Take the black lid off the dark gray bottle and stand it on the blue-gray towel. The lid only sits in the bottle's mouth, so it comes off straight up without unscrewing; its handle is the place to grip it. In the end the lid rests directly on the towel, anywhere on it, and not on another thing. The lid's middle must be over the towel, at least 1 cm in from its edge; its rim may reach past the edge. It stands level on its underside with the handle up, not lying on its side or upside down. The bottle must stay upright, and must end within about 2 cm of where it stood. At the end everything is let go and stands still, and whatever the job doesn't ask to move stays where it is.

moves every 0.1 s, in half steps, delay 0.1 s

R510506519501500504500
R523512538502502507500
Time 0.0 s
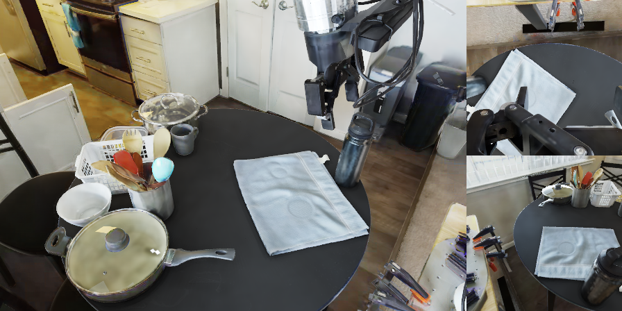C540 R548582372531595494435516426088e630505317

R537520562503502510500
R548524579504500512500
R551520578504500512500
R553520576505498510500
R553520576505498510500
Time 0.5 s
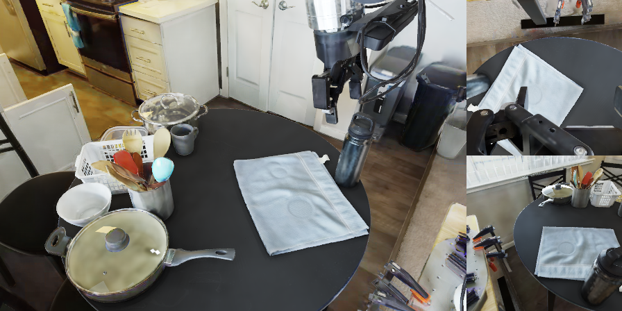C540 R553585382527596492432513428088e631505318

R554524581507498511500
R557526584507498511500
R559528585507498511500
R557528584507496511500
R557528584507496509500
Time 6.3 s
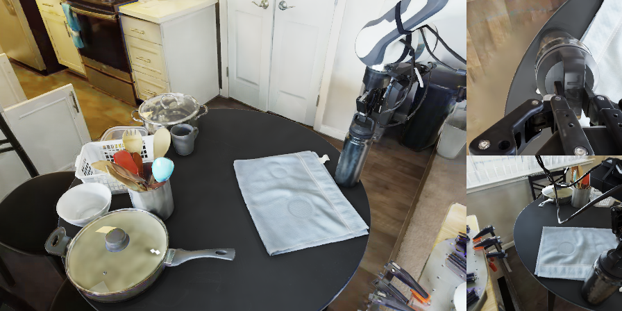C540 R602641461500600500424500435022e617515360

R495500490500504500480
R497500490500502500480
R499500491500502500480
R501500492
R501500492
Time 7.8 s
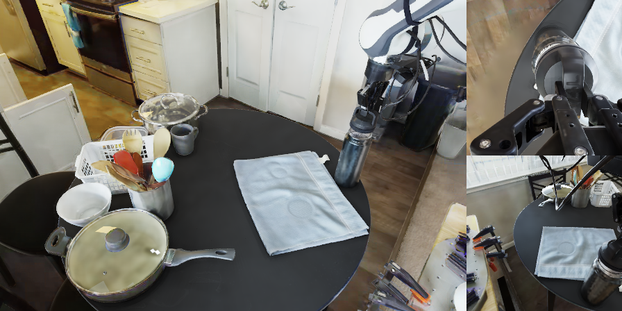C540 R601633459499600500423499437020e619513355

R509464505
R510482508
R510490508498498495490
R510490508498498495490
R507490509
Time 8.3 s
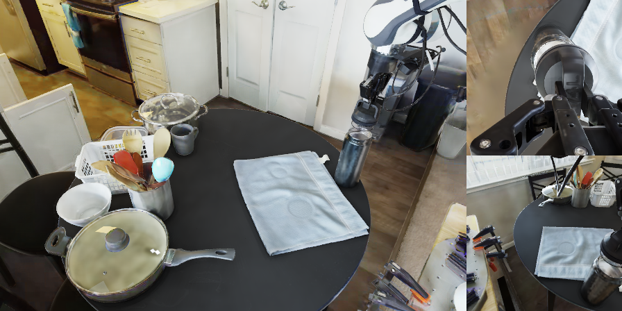C540 R601628458499600501423499436020e621511352

R505490510
R503494510
R500498506
R499504504
R497506503
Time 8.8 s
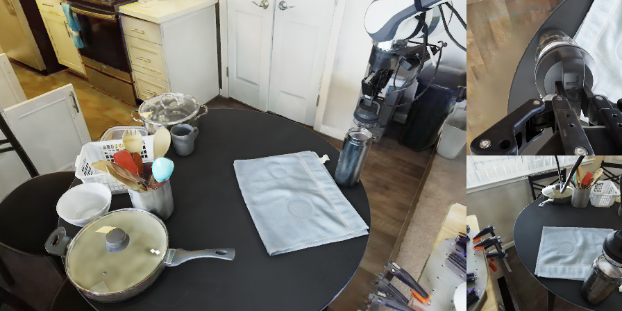C540 R602626459500600500423500436020e621511352

R497506501
R497504501
hold
hold
hold
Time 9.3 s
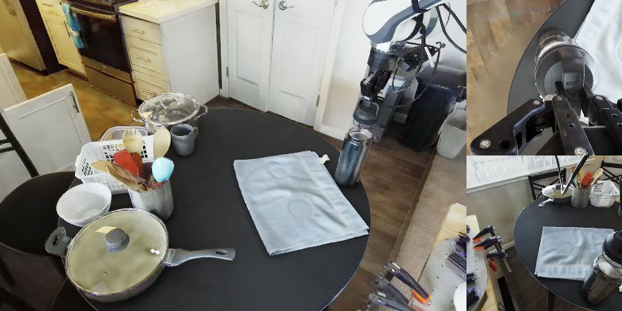C540 R602627460500600500423500436020e621511352

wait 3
R488498479
R478498460
R467498433
R460498411
R461496407
R460502403
R463508402
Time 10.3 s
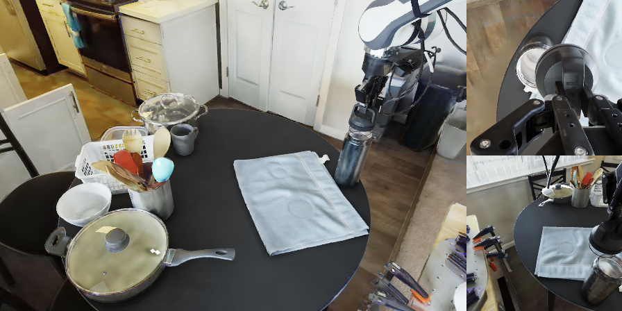C540 R595628451502600498423500436020e621510348

R462516399505500504490
R461528401505500504490
R462538404505500504490
R463546408506500502490
R468558416506498502490
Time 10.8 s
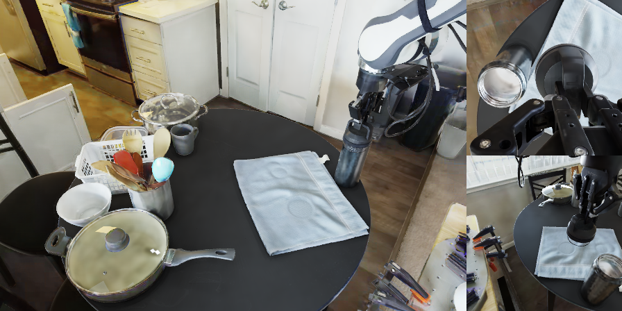C540 R587632435501600497423499436020e624507341

R472568424506498502490
R476574432506498502490
R480580442506500502490
R481588451
R483596458
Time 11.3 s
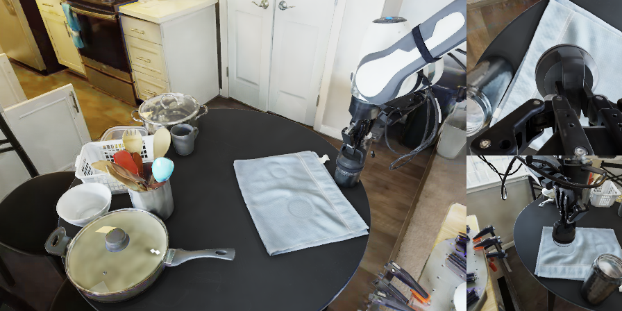C540 R582645423501600498423500436020e622508340

R484604467
R487608472
R485610476
R488610481
R489608483
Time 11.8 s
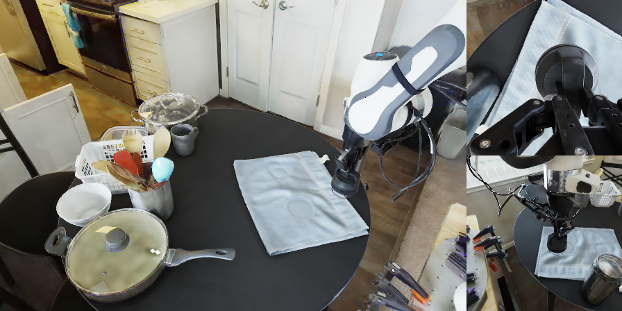C540 R580662418502600499423501436020e614511348

R492602487
R494580492
R498568499
R499556504
R500548506502498505490
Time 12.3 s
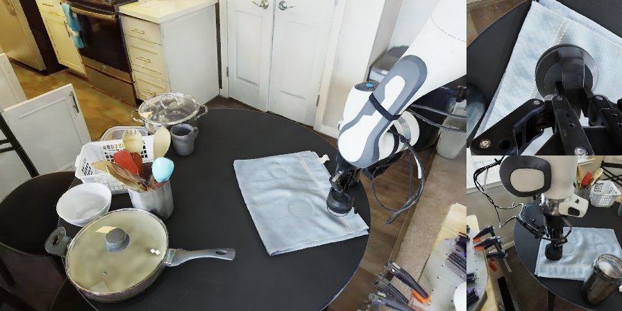C540 R579677415503600499423501437020e605518358

R500544506502498505490
R501538504502498505490
R501530504
R501526504
R501524504
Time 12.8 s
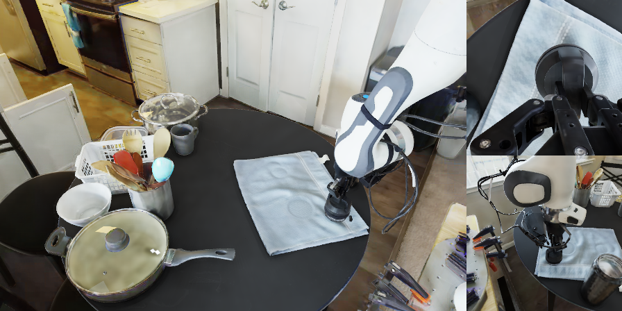C540 R579684415503600499423502437020e602522363

R501522504
R501524503
R501518503
R501514503
R501508503
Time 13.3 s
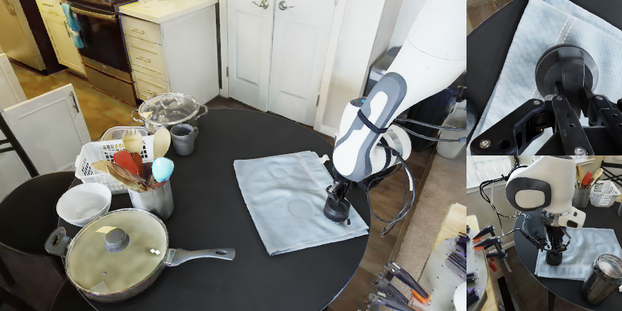C540 R579687415503600499423502437020e601524366

R501504503
hold
hold
R504502499
R505502498
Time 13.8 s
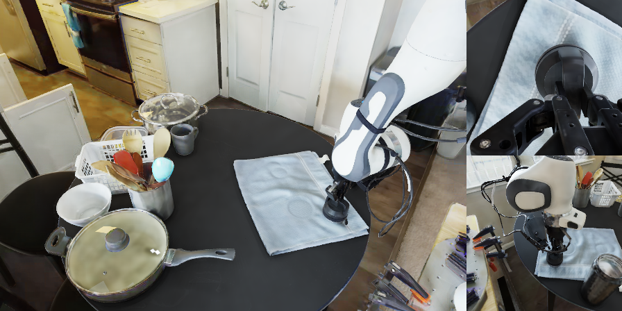C540 R578688416501600500423501436020e601525367

R504502495
R502500494
R500498494
R499498496
hold
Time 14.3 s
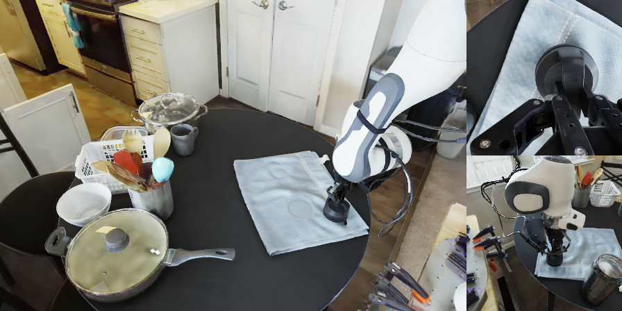C540 R579688416500600500423500436020e601525368

hold
R500496500500500500520
R500496500500500500520
R500496500500500500520
R500496500500500500512
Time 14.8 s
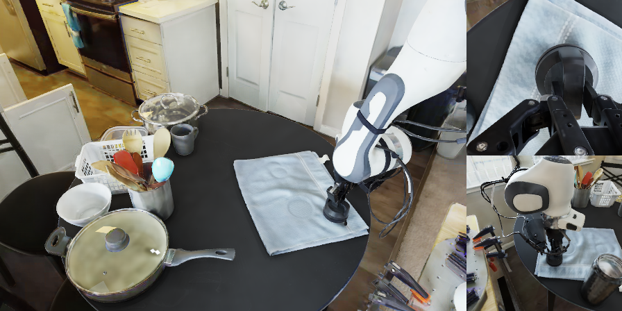C540 R579688416500600500423500436031e601525368

hold
hold
hold
hold
hold
hold
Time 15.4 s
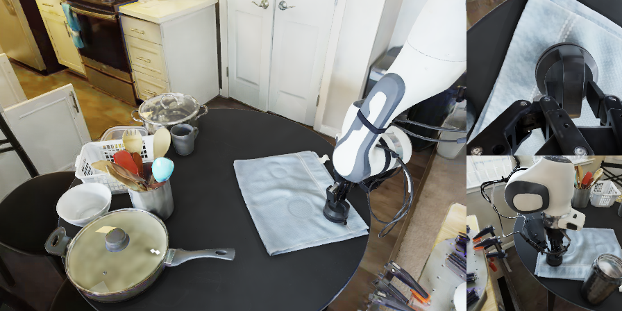C540 R579688416500600500423500436039e602525367

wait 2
R501478498498500499540
R500456500498500499540
R501416498498500499540
R501380496498500499537
R503362492498500499529
